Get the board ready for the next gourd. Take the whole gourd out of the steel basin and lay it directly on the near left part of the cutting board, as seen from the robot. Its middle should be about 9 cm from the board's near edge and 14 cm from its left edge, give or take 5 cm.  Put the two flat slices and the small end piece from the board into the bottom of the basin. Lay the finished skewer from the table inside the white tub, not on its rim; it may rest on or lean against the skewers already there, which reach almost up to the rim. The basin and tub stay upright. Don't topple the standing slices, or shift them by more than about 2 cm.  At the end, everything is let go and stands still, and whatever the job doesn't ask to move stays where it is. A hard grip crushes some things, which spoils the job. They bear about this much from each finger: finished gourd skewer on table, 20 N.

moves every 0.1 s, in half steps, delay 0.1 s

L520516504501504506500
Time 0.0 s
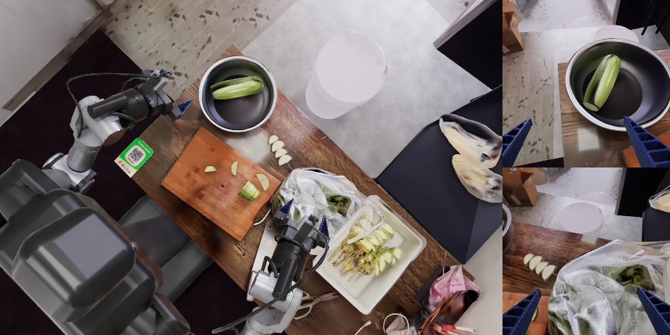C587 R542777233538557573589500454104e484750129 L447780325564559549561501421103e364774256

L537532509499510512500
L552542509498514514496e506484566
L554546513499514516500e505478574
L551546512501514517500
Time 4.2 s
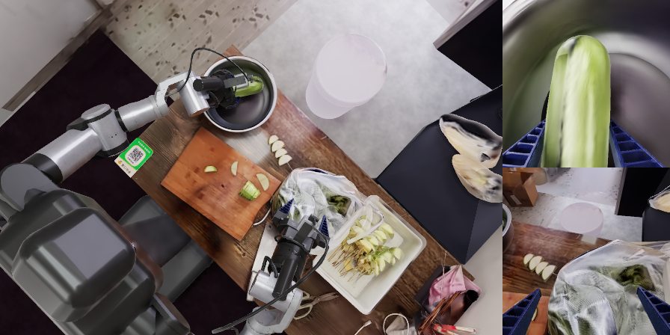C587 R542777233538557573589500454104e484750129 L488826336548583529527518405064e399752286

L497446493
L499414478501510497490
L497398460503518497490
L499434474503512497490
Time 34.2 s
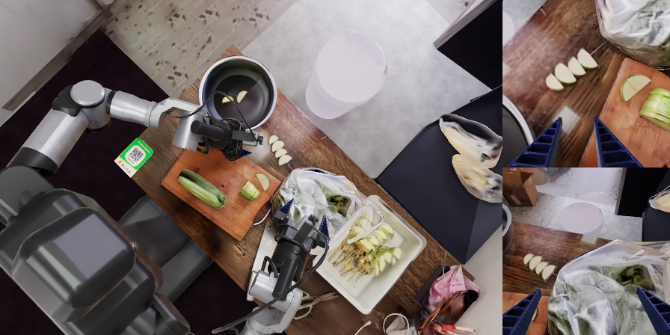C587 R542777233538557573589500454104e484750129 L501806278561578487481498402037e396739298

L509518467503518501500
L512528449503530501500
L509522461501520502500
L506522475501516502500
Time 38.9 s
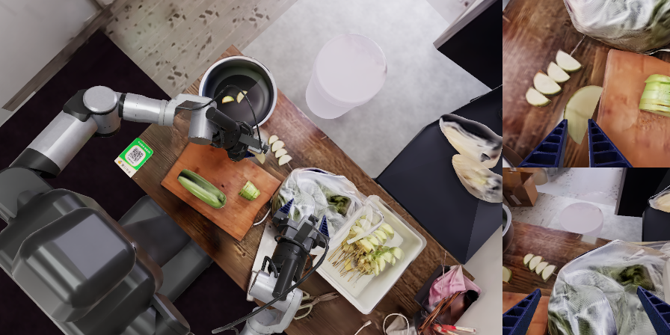C587 R542777233538557573589500454104e484750129 L504812278557579477463499407024e403737296

L490486551500480500490
L490486560500476500490
L489488558500478500490
L489494553500478500490
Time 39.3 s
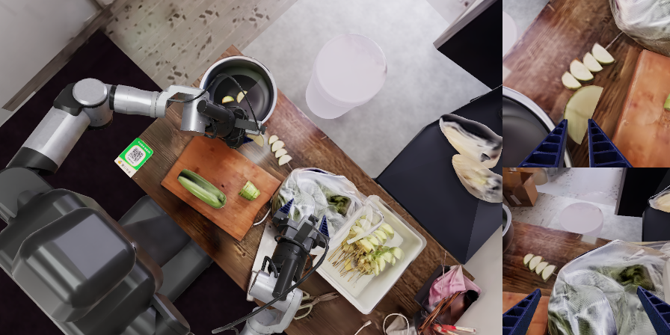C587 R542777233538557573589500454104e484750129 L502808291560579487480500402024e398735299

L490500564500474500490e482510504
L489502558500478500490e483512501
L488514556499476498490
L487524563500472500490
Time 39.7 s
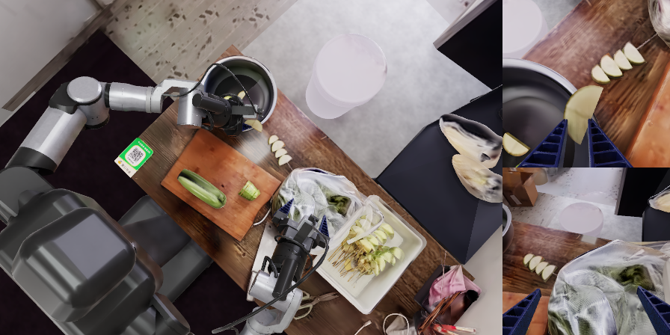C587 R542777233538557573589500454104e484750129 L500808302562579498496500400024e395736300

L486524555499476503490
L493532547500478500490
L489550549500474500490
L485550540498478501490
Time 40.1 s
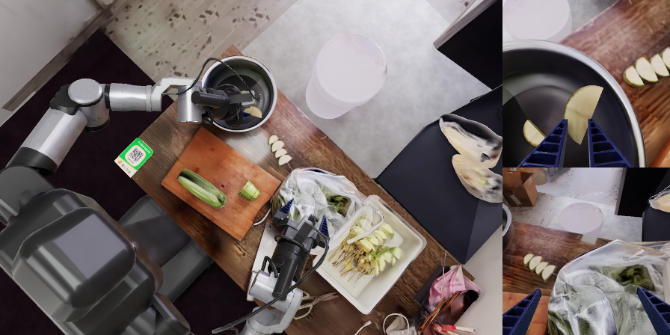C587 R542777233538557573589500454104e484750129 L499814314561579509515500401024e395738299

L490544527500482500490
L495542522501482502490
L495540513499484503490
L495526513500488500490
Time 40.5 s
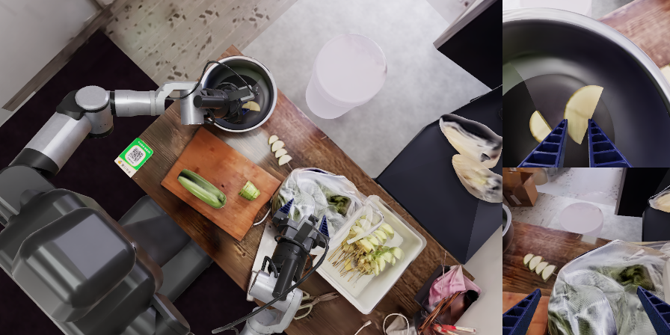C587 R542777233538557573589500454104e484750129 L497823319559579517528500404024e397742296

L495524509
L496522506
L495520504
L495518504
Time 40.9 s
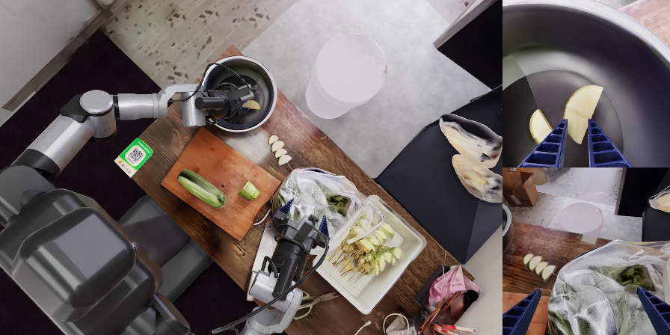C587 R542777233538557573589500454104e484750129 L497827321559579519532500405024e398744293

L496516502
L496512502
L496514502
L496516502
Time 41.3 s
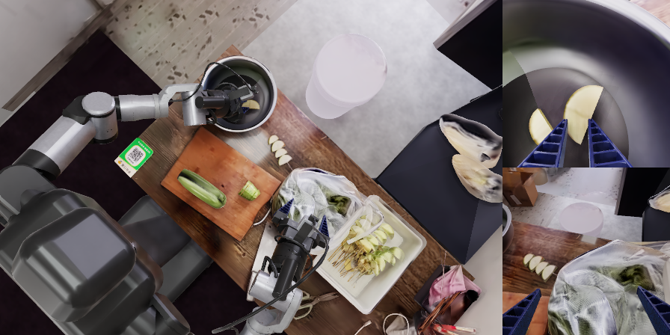C587 R542777233538557573589500454104e484750129 L497829322559579519532500405024e399745292

L496512502
L496508502501498502517
L497504499500498500517
L498502496498500501511
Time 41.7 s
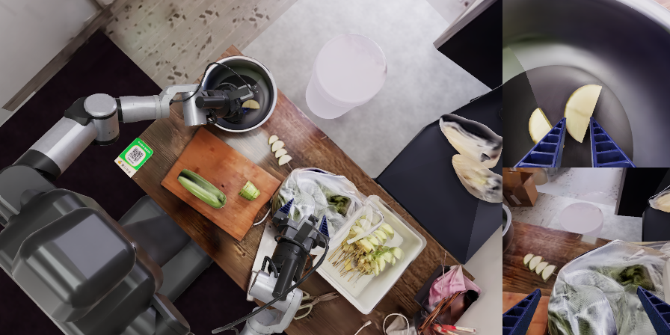C587 R542777233538557573589500454104e484750129 L497830322558579520532500405033e400745292

hold
hold
hold
hold
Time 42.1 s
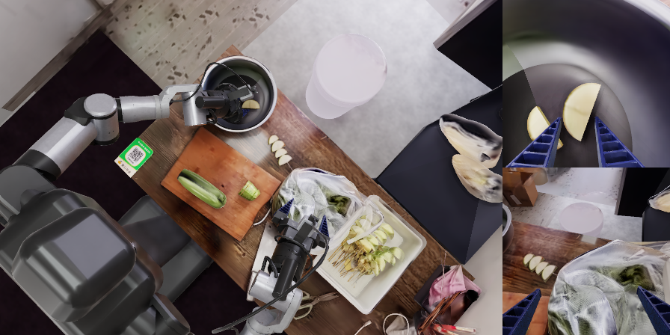C587 R542777233538557573589500454104e485750130 L496831322558579519532499405039e399745292

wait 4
R494518516494492501500 L486482502
R489534534489486501500 L470462503
R485544544487482500490 L461450500502500499509
R483550545485480500490 L460446494500502500509
R485544540486482502494 L466452493499502498505
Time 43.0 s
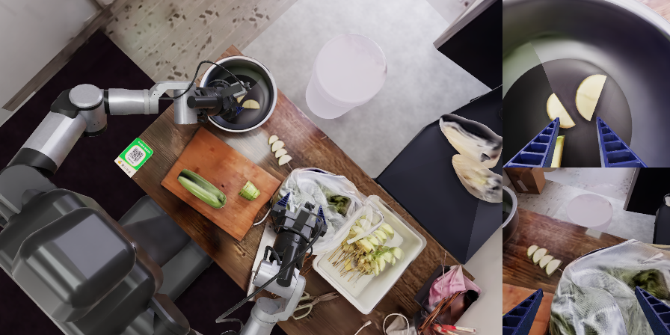C587 R540784240530562572593497463097e489750135 L490823323558579520533500406045e390743298

R485542540486482502492 L465450496499500498516
R485546544485482500493 L458448495500502500515
R484546542487482500500 L462446498500502500508
R483546545487482500493 L461448496499502498515
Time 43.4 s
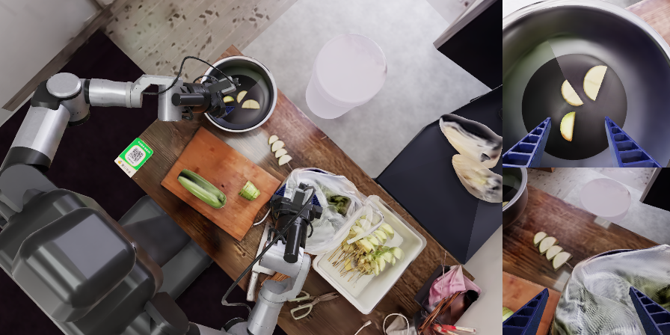C587 R537793249521570568597494476088e495750145 L482812323558579520533500406061e379738304

R485548544485482500493 L459444497499500498515e449482514
R484544542486482502500 L459448497500500500508e454482510
R484546542486482502492 L463446495500502500515
R483548545485480500493 L458446499500500500515
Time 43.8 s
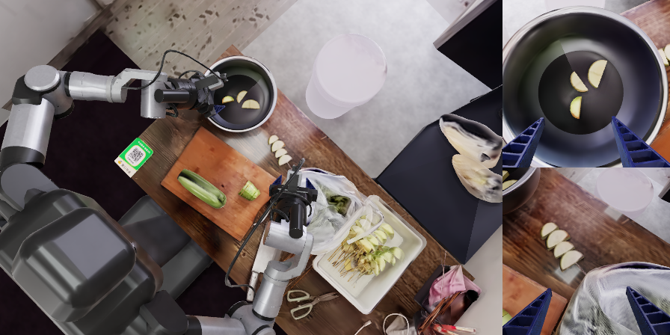C587 R534802257512577563599493491079e499750156 L474801323558579520533500405079e370733307

R484546542486482502500 L461446500499500498508
R486544542486482502493 L459448497500502500514
R486546542485482500493 L460448499500500500513
R484542538487484500500 L464452499500500500507
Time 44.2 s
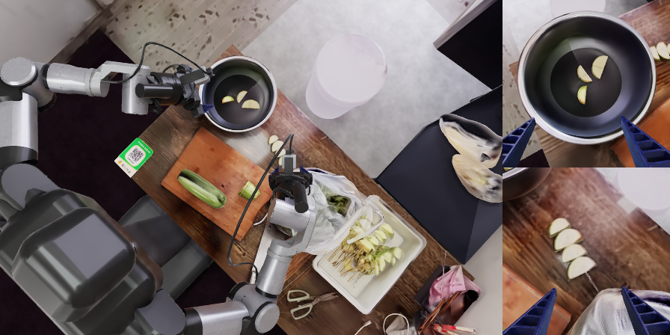C587 R530812266503583556600493506070e501749170 L465789323558579520533500405098e361726310

R490526522492490502500 L477470497
R493522519492492502493 L490490498
R494524520491492500493 L497500497
R491522519494492501500
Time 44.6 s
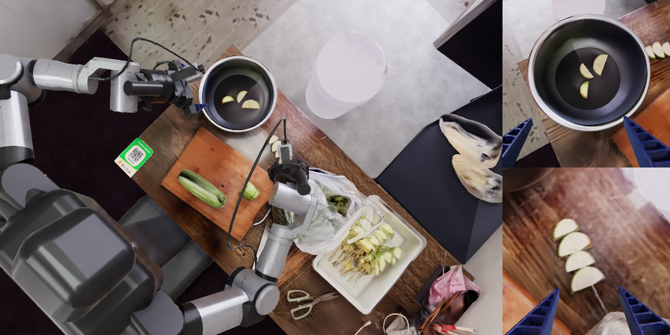C587 R528818272498587550599494514063e501748181 L461784323558579520532500405102e357721310

R495518513496494500500
R495514513496494500500
R495510513496494500500
R498508510
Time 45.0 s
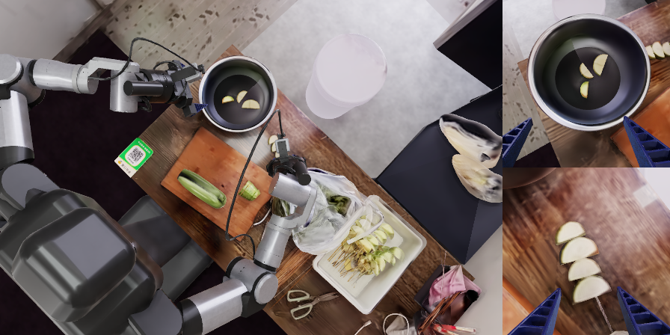C587 R527821275496588546598494519061e499747187 L461784323558579520532500405102e357721310

R497510508498498501500
R495510509498496501500
R495508509497496499500
R496506506
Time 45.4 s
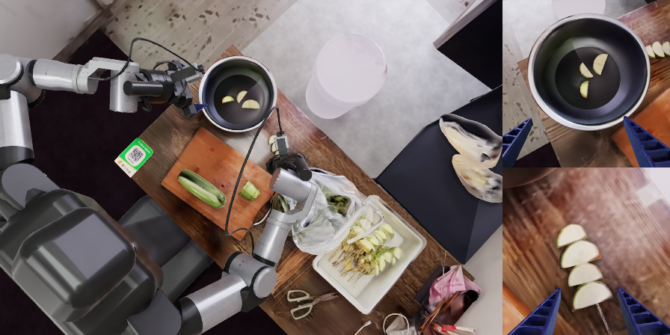C587 R527823276495589545598495522061e499746191 L461784323558579520532500405102e357721310

R499502503
hold
hold
hold
R499506503498500501520
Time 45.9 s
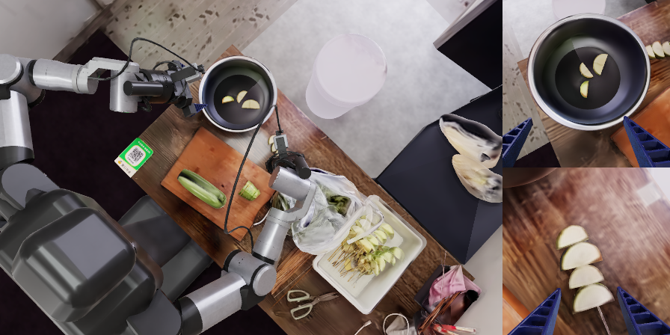C587 R526824277495589544597495522061e498745192 L461784323558579520532500405102e357721310

R500510504498500501520
R498512505501500502511
R498514505
R497514503
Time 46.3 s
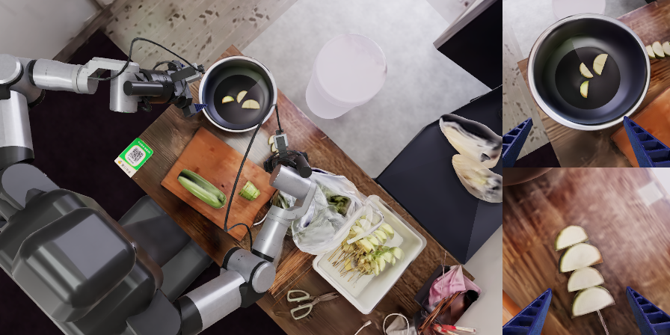C587 R527826277494590544597495522081e498745194 L461784323558579520532500405102e357721310

R498510505
R500512504
R498512505
R498512505
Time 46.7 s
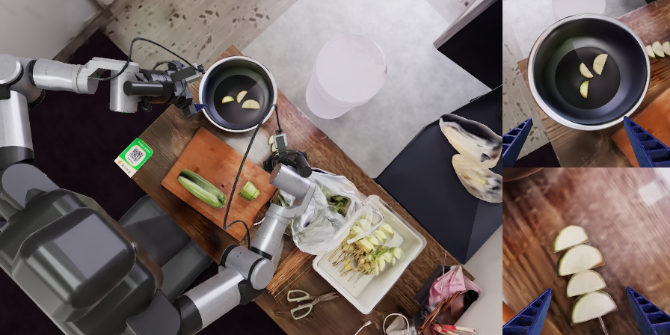C587 R526828278494590544597496522081e496745196 L461784323558579520532500405102e357721310

R498510505
R498510505
R498512505
R500510504
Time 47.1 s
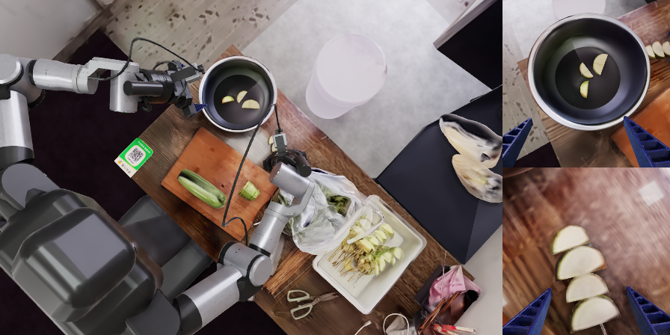C587 R526831279494590544597495522081e495745198 L461784323558579520532500405102e357721310

R501508502
R501506502
R498506501
R497508499
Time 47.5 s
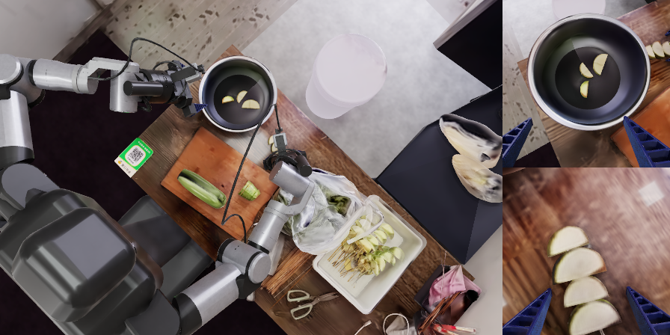C587 R526832279494589544597495522081e495744200 L461784323558579520532500405102e357721310

R500500500
R500500500
hold
hold
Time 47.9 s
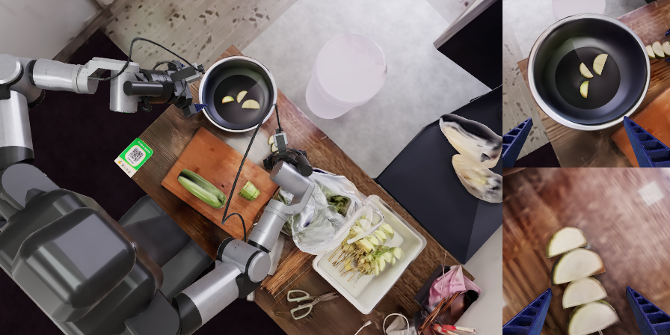C587 R527832280494589544597495522081e495744200 L461784323558579520532500405102e357721310

R498500501502500499495
R498498501502500499495
R501498497500500500493
R502498499500500500493
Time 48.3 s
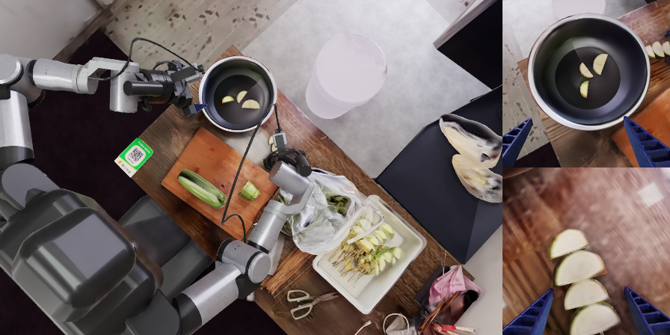C587 R526832280494589545597495522076e495745200 L461784323558579520532500405102e357721310

R502498499500500500493
R501498502500500500493
R501498502500500500493
R500500500500500500493
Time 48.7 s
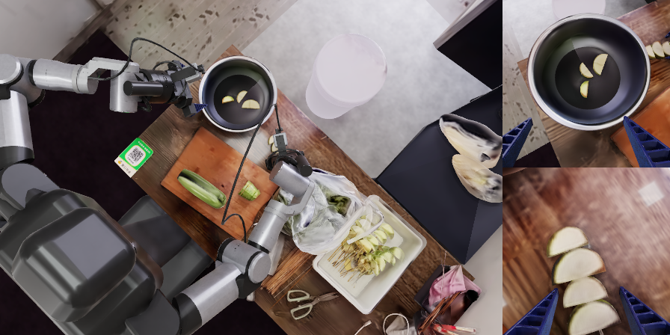C587 R527832279494589544597495522065e495744200 L461784323558579520532500405102e357721310

R498500501500500500493
R498500501500500500493
R500502500500500500493
R499502498500500500493
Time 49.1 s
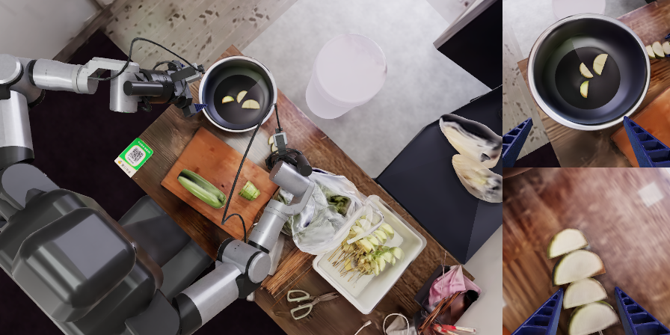C587 R527832280494589544597495522055e495744200 L461784323558579520532500405102e357721310

R500500500500500500493
R500500500500500500493
R502500499500500500493
R500498500500500500493
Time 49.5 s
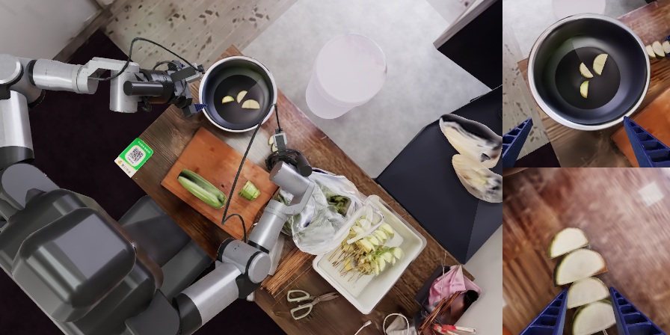C587 R526832279494589544597495522045e495744200 L461784323558579520532500405102e357721310

R500498500500500500493
R500500500500500500493
R502502499500500500495
R502500499500500500506
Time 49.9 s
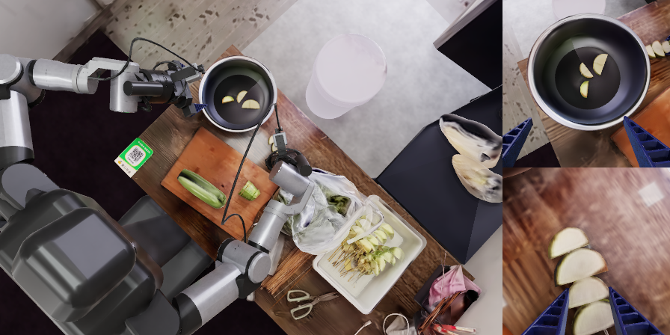C587 R526832279494589544597495522043e495744200 L461784323558579520532500405102e357721310

R497474512
R494448525
R495418537502508499500
R496402539501518497500
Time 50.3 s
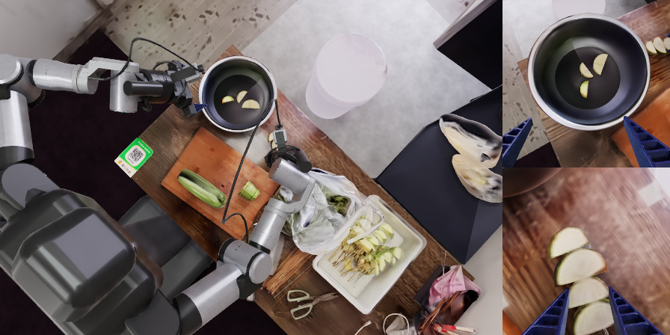C587 R526825282494590544598496520043e496743200 L461784323558579520532500405102e357721310

R497436528501508497500
R497480512
R498504496
hold
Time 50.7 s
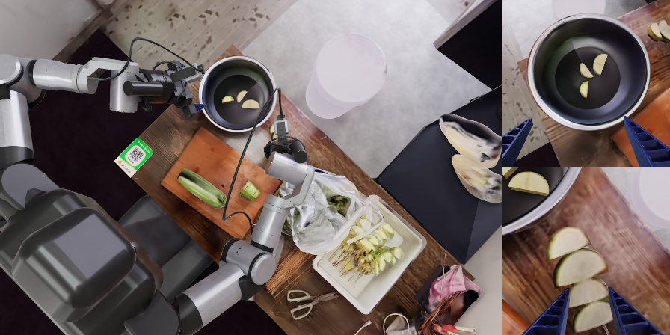C587 R526815286498589545599495514042e497741200 L461784323558579520532500405102e357721310

hold
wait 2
R510480484500508500500
R522458470500516500500
R544438451502524499500
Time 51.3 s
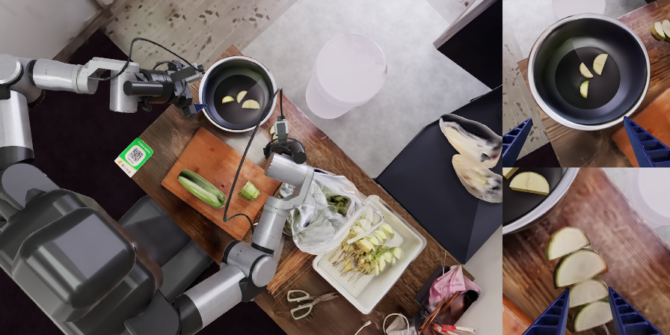C587 R526812284499590545599496510042e499741197 L461784323558579520532500405102e357721310

R552432437502528499500
R551442439501526497500
R545458449501520497500
R541464450500520500500
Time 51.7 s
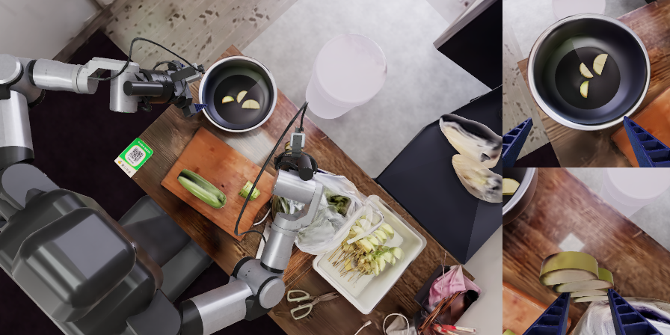C587 R535800273508589544600496491041e504740186 L461784323558579520532500405102e357721310

R529474467500514500500
R529478467501512497500
R536476455500516500506
R545470444500520500500
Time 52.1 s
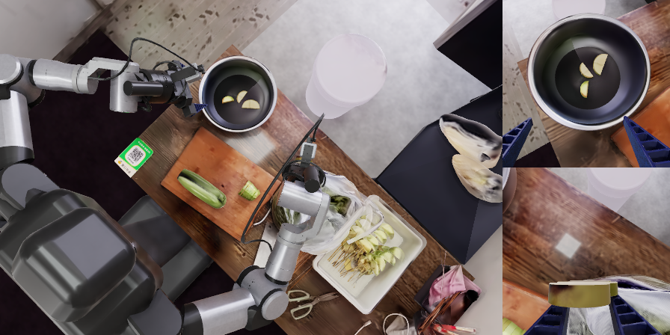C587 R542796264513589543598496480039e507740180 L461784323558579520532500405102e357721310

R529478467502514499500
R528482465501514497506
R537480452500518500500
R547476443500520500500
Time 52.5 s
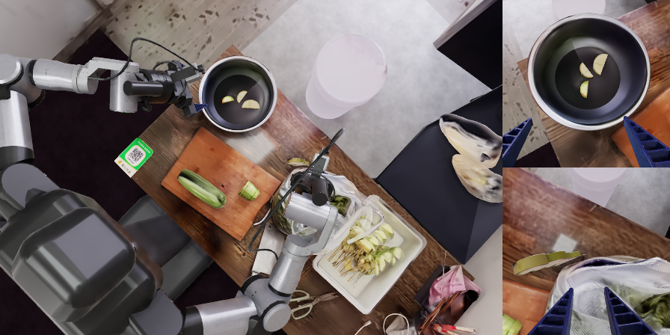C587 R549791256518589541595495469034e508738174 L461784323558579520532500405102e357721310

R500500500500500500506
R500500500500500500500
R504496494
R513492490500504500506
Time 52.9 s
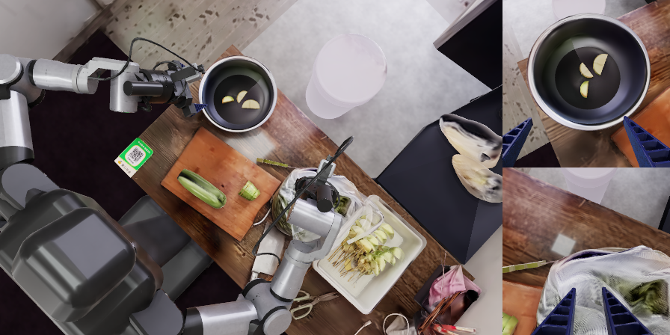C587 R551790252519590540593496464030e509738172 L461784323558579520532500405102e357721310

hold
hold
R501498502502500499506
hold
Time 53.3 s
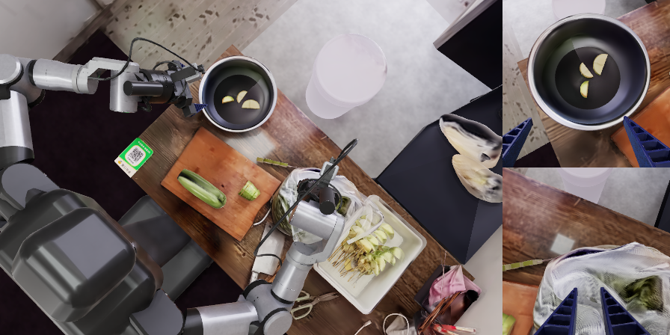C587 R552790251520590540593496463026e509737171 L461784323558579520532500405102e357721310

hold
R502498499500500500514
hold
R502500499500500500494
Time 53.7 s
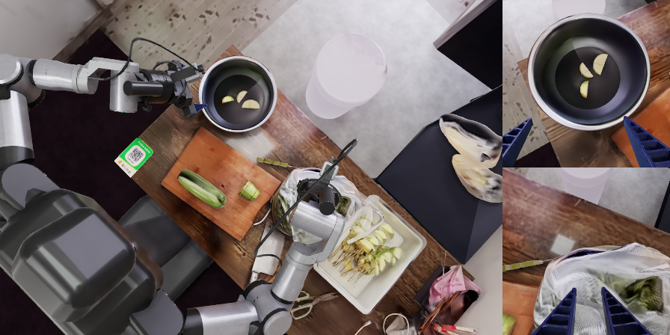C587 R552790251520590540593496463032e509737171 L461784323558579520532500405102e357721310

R502500499500500500493
R500500500500500500493
hold
hold
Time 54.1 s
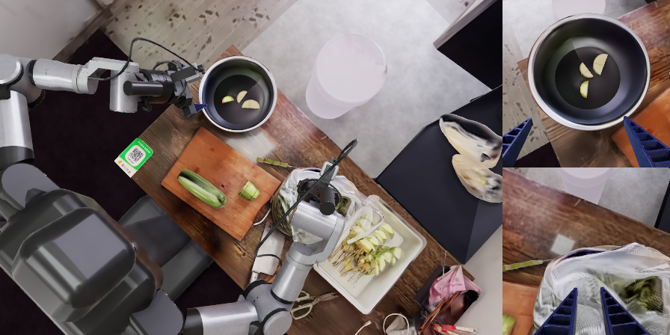C587 R552790251520590540593496463025e509737171 L461784323558579520532500405102e357721310

hold
hold
R476504511501514497510
R452510524503526497510
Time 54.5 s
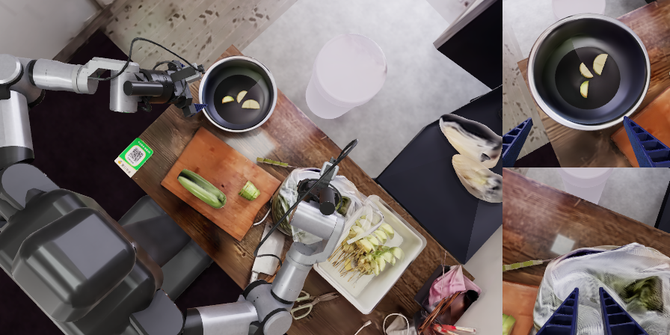C587 R552789251521589540592496460026e509738172 L461784323558579520532500405102e357721310

R429520532505526498511
R432520529505530498507
R448516521502520499500
R447516524502520499506
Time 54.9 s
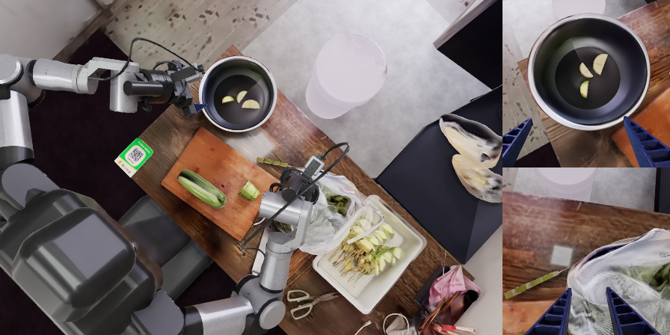C587 R541792257532587537581496442039e504745174 L461784323558579520532500405102e357721310

R444518526505528496506
R445516525504518498500
R450520521502520499506e486510526
R447524524503530497506e477512537
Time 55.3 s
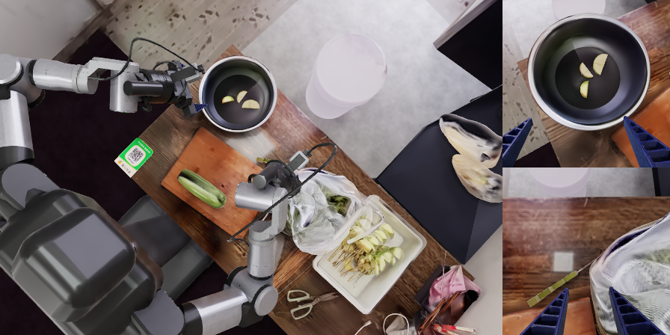C587 R531795261539586533569496428046e499750180 L461784323558579520532500405102e357721310

R449522523503518497500
R453526522504520498506
R451534522504530498506
R454532519502520499500
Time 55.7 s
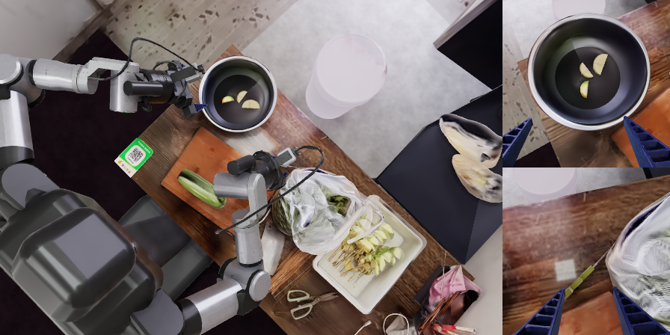C587 R522800266547584527553498415054e494753187 L461784323558579520532500405102e357721310

R467540515501522497506
R469554514503530497506e467508535
R468546512502520499500e479502527
R484546507501516497500
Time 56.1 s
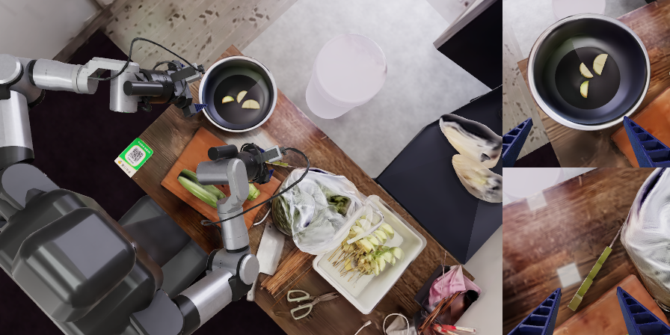C587 R515809269553582520536499407061e486756194 L461784323558579520532500405102e357721310

R488556508501518497500
R486552504500514500500
R495540509500506500500
R501534517e501486522
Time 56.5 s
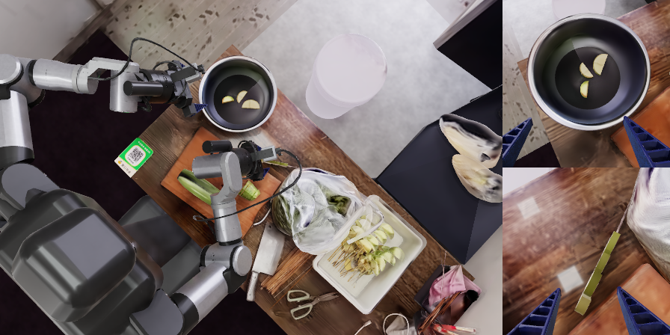C587 R513818271556581516526501403062e482757198 L461784323558579520532500405102e357721310

R501528517e506482523
R507514510
R504508509
R502504514
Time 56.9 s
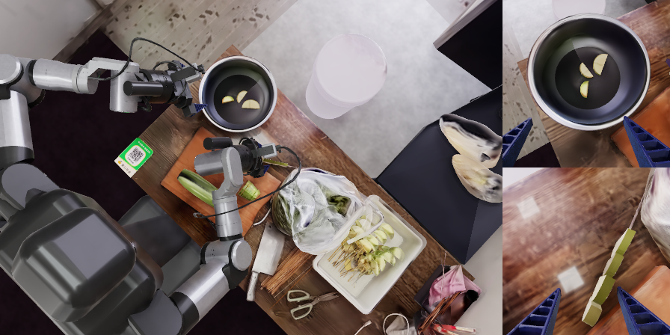C587 R513823274556581515526500403062e482755201 L461784323558579520532500405102e357721310

R503502516
R504502514e507480521
R503502512e511478519
R509500511
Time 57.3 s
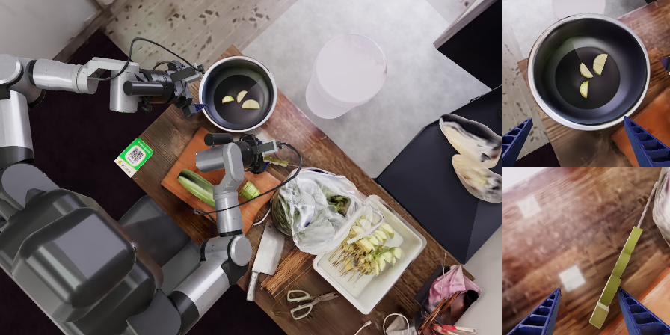C587 R514823277555582516526501403062e482752204 L461784323558579520532500405102e357721310

R507502510
R501502506
hold
hold
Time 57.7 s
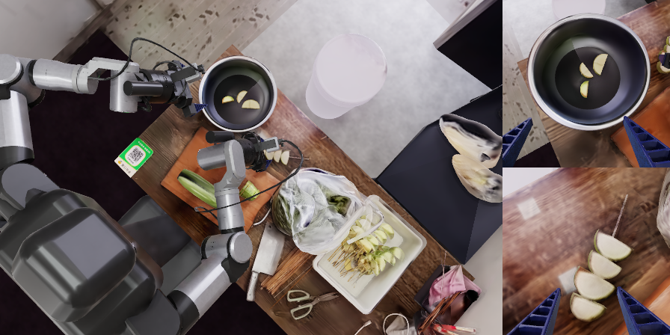C587 R515823279556581515526500403062e483751206 L461784323558579520532500405102e357721310

hold
hold
hold
hold
R518508496498500501512
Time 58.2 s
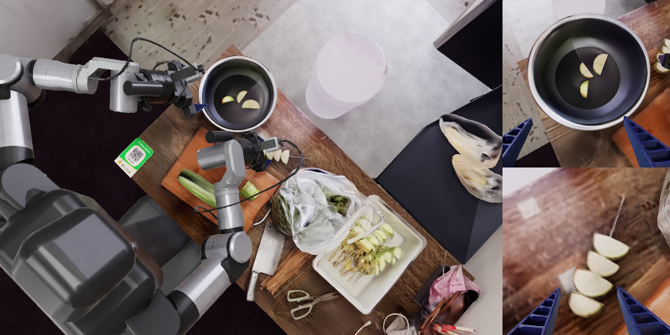C587 R515823279556581515526500403062e483750206 L461784323558579520532500405102e357721310

R537518490498500501512
R539524489500502500510
R527528492
R515528495
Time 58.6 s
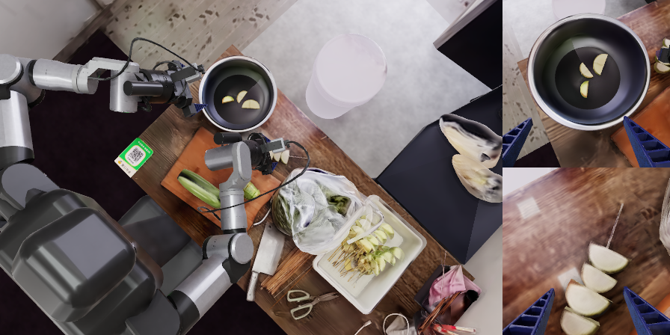C587 R521827278556582515526500404076e483750206 L461784323558579520532500405102e357721310

R510524498
R506514499e502488510
R504508500e506488508
R508500498498500496495
